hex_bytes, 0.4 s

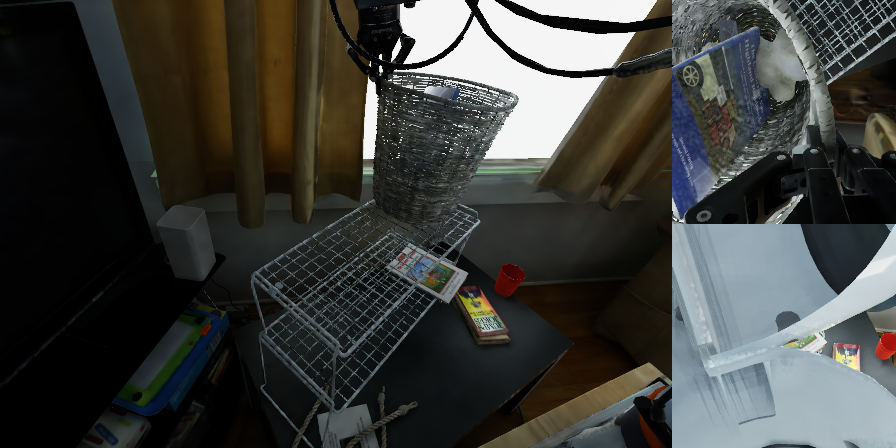R 102 177 681, 18 98 1, -98 18 -13, 10. Camera 869, 4 61 79, 100 -6 0

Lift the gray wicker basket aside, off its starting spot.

97EA597877FC80185DFF0
